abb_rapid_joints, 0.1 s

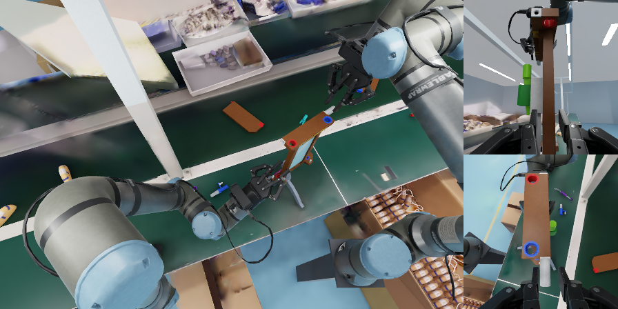R joints -65 -82 -85 -109 114 259, 371 -235 437, -24 36 -90, 82 57 1, 29. L joints -134 -100 -143 -93 -81 175, 260 -113 259, 52 -74 42, -82 -57 1, 32. Camera -80 39 1008, 46 1 -89, -1 -100 -2
T_ROB_R: MoveAbsJ [-64.8,-81.7,-84.5,-108.5,114.0,258.8], vmax, fine, tool0;
T_ROB_R: g_MoveTo 28.5;
T_ROB_L: MoveAbsJ [-134.0,-100.4,-142.9,-92.8,-80.6,174.8], vmax, fine, tool0;
T_ROB_L: g_MoveTo 32.2;

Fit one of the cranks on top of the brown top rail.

T_ROB_R: MoveAbsJ [-65.1,-81.9,-83.9,-109.1,113.9,258.6], vmax, fine, tool0;
T_ROB_R: g_MoveTo 28.3;
T_ROB_L: MoveAbsJ [-133.7,-100.2,-143.8,-92.0,-80.4,174.6], vmax, fine, tool0;
T_ROB_L: g_MoveTo 31.8;
